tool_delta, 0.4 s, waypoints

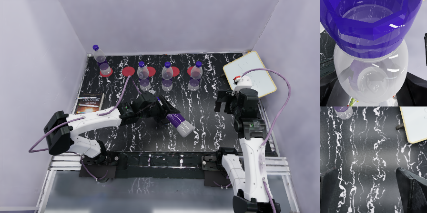R 284 710 424, 3 51 86, 100 0 -3, 91. L 39 772 392, 74 56 37, 48 -83 29, 58. Camera 958, -3 87 49, 100 3 0

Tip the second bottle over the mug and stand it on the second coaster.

R500500500 L482515503488487481460
